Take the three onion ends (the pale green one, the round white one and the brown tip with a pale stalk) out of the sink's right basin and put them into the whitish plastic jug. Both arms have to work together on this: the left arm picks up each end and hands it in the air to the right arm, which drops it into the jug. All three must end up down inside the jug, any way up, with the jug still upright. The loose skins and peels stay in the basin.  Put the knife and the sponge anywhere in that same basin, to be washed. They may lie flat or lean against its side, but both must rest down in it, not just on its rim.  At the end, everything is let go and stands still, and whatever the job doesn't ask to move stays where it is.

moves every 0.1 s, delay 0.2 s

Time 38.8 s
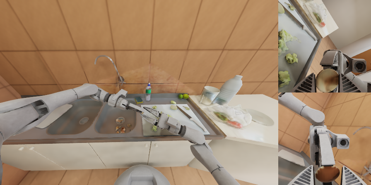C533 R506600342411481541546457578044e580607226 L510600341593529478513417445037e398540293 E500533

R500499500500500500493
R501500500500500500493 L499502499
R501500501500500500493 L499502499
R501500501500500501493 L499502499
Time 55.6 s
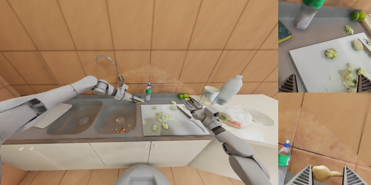C533 R599595372482492598597481516051e581603210 L502615385568565534572447455099e397540292 E500533

R563493523493518506500 L508516535505487510500
R563491524493518506500 L508516538505486511500
R563490524493518506500 L508517540506485512500
R563489524493518506500 L508517541507484513500e544521524
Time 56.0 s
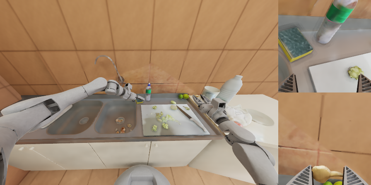C533 R626594381509503600599491491051e583605219 L503622400549571550587463468099e404544298 E500533

R564488524493519507500 L508520535507483514500e549523522
R564488524493519506500 L510525526506484513500
R561487524494518506500 L509527517506485512500
R558487523494516506500 L506525512506485511500
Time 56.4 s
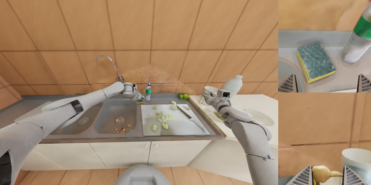C533 R653593390535517592594497465051e586605240 L502630416519573566598484489099e421552306 E500533

R542489518496512504500 L506520506504490508500
R529489513498508502500 L506513503502493505500
R514494507499504501500 L502505503501496503500e520474512
R506496502 L496483515504497500500
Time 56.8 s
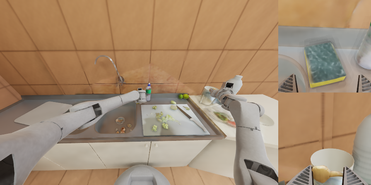C533 R673590397551527581585499447051e589599263 L504642419497570571600499506099e439556311 E500533

R501498500 L498490507
L499499500
hold
hold
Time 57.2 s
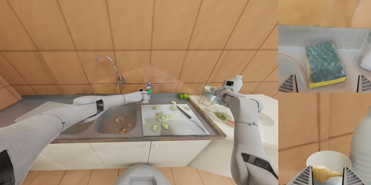C533 R675589398553528580583500445051e590598267 L504641421494568573600500509099e443550313 E500533

R504501504 L499500501500500500496
R507502509 L499501502
R513502520 L499503502
R517503528 L500504502500499500500
R521503531 L501504503500498500500e511495502
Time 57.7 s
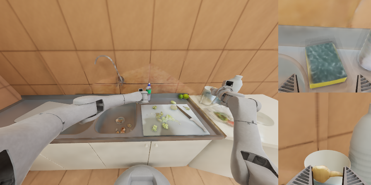C533 R677591401553529579583499444051e591596269 L503641421494568573600500509096e444550313 E500533

R523502533 L501505502e512494502
R523501532 L501500506501498500500
R522500531 L501501505
R516498523502500500522 L502504503
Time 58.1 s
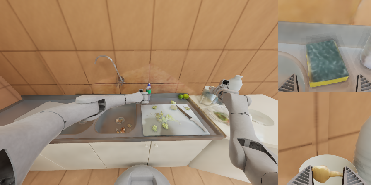C533 R685594413553529580583499445051e594590278 L503643422492569572599500511096e446549314 E500533

R511497516502500500522 L501505504500499500500
R504497508501500500513 L500508506
R501497504 L500510507
R500497502 L499511509
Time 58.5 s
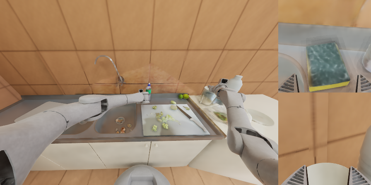C533 R691595421554528580583499444070e595583285 L503644424491568572599500513096e450549314 E500533

L499511510e519497500
R499498501 L500510508e519497500
L501502510
L501502507
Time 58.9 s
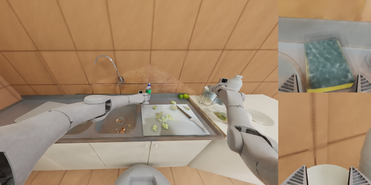C533 R691595421554528580583499444071e595582286 L502649427490569572599500513096e455550314 E500533

L501504503
L501504501499500500495
L501503499499500500495
L501503499500500500492
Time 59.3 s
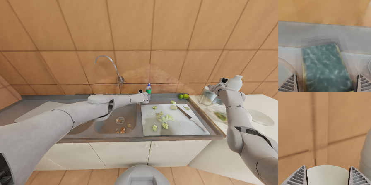C533 R691594421554528580583500444071e595582286 L502649430490568573599500514095e459549314 E500533

L501502499500500500492
L501501499500500500492
L500501499500500501492
L500501499500500501492
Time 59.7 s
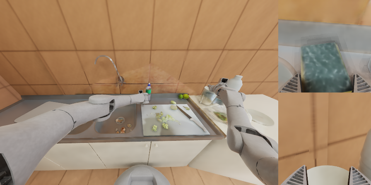C533 R691594422554528580583500444071e595582286 L502650430490568572599500514084e460549313 E500533

L501501499500501500492
L501501499500501500495
L500501500499500500495
L500501500499500500506
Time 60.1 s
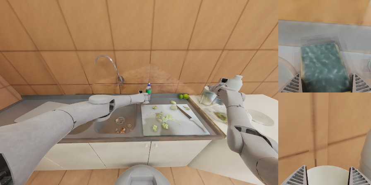C533 R691594422554528580583500444071e595582286 L502650430490568573599500514080e460549313 E500533

hold
hold
R496499492498497500495 L501495497
R491498485497495501495 L501489495
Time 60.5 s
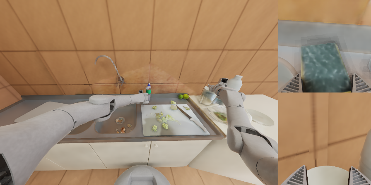C533 R691594422554528580583500444071e596583286 L502650430490568572599500514080e460549314 E500533

R485497469493491501492 L496482492500501500500
R477497459490487501492 L491478490500502500500
R473498450488485500492 L481480488501503499500
R469501447487484500492 L475483486501505499500
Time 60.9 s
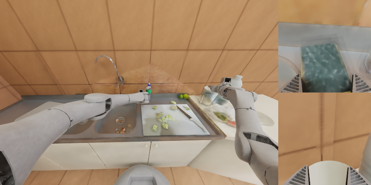C533 R685592414544533584589498454062e600585278 L502646427491569572599501512080e453547314 E500533

R465509448487483500493 L464489484500507500500
R463517451487483500500 L457493482500508501500e441486489
R459526454486483500500 L451497479501509501500
R457531456486483500500 L448496479501510500500
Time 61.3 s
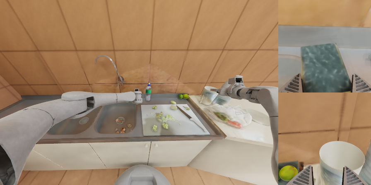C533 R671592395523546586597494477050e612585261 L493641420498569572600499503080e432544312 E500533

R457532458486483500500 L450505480500509501500
R457532457486483500500 L453512483500508501500
R457531457487483501500e519478464 L468527489500505500500
R457532457487483501500e518477467 L478538495500502501500
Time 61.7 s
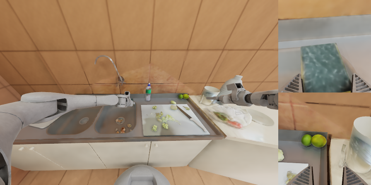C533 R652602378502561579600492503050e621581246 L476643411509568572599499488080e411541304 E500533

R459532458487483500500 L490547498
R458531460487483500500 L495549501e513532500
R471533466490487500500 L498546500e514532499
R483535472493491499500 L498545497
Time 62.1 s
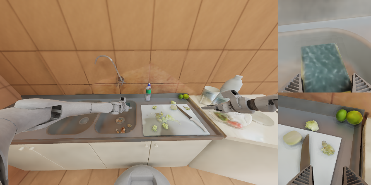C533 R634614362482574565596497529050e626574234 L468657410511568572599500485080e409546301 E500533

R495537481496495500500 L500533498
R503539486498498500500 L501524500
R507530491 L502517500
R506520494 L501512500
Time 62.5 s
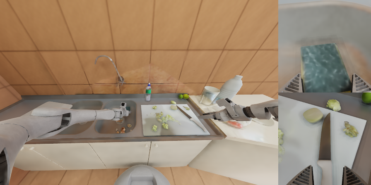C533 R628628352475579556592500540050e627572228 L467673410511569572599500485080e414556301 E500533

R505509498 L501507501
R503503500 L500504500
R503501501
R503501500
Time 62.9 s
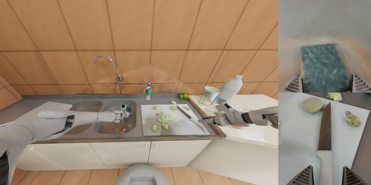C533 R629635350475579556591500540050e625574225 L467677409511569572599500485080e417559302 E500533

R503500501
R502499501
R502499501
hold
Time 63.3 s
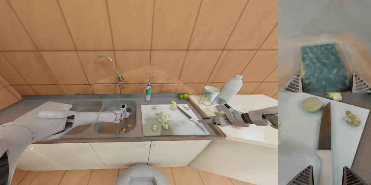C533 R629635350475579556592500540050e625574225 L467677409511569572599500485080e417559302 E500533

hold
L501500501500500500522
L501500500500500500522
L500500500500500500513
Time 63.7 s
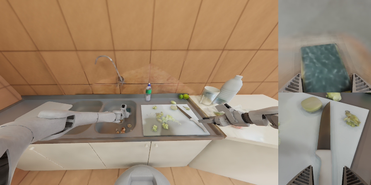C533 R629635350475579556592500540050e625574225 L467677410511568572599500485084e417559302 E500533

hold
hold
hold
hold
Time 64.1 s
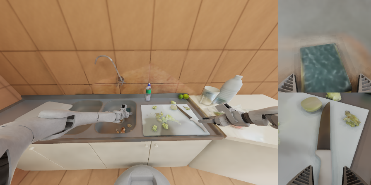C533 R629635350476579556592500540050e625574225 L467677410511568572599500485100e417559302 E500533

R500501500 L500498499
L500497499
R497504503 L499488496
R495508505 L498478494
R493511507 L493466488498503501500
R491512509 L488458483497505501500
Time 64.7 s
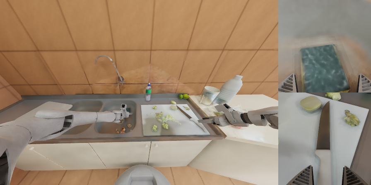C533 R629636351476579556592500540050e625575226 L468674408511568572599500485100e414556301 E500533

R491509510 L478451478495508503500
R493508509 L472449473493511504500
R495506508 L465452475493513504500e461458467
R495505507 L460457476493513504500e468463465
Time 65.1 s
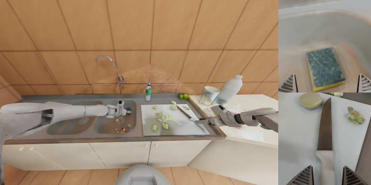C533 R627641353476580555592500540050e624576228 L463659399516573567597501475100e401544295 E500533

R496503506 L453472478493512505500
R497502504 L452479484493511504500
R497501503 L452486489494509504500
R497500502 L453490491495508504500
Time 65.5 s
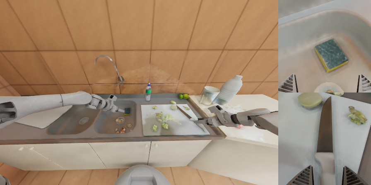C533 R626644355476580556592500540050e624577229 L449645389525580554590502456100e389530283 E500533

R498499501 L456493490495508503500
R498499501 L457493491495508503500
R497499501 L458493491495508503500
R498500500 L459493491495507502500
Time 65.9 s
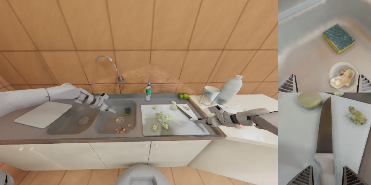C533 R626644356476579556592500540050e624578230 L432641384528585544582502443100e386524278 E500533

L460493491495507502500
L461492493496508503500
L469492496497506502500e500501500
L477493498498505501500e500503501
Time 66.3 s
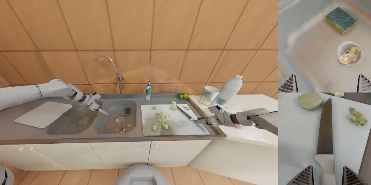C533 R625644356476579556592500540050e624578230 L416640379530589534575500433100e386522277 E500533

L488502495498502500500
L497501499
L501499501
L501498502
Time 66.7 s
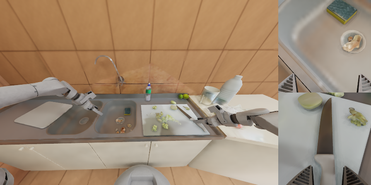C533 R625644356476579556592500540050e624578230 L407638378530591529571500429100e386522277 E500533

L501498502
L502498502
L502499501
hold
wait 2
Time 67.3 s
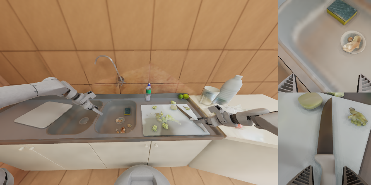C533 R625644356476579556592500540050e624578230 L408638378530591530571499429100e386522277 E500533

R500501501
R499502501
R499503503
R499504505500499500500
R500503505
R501501505
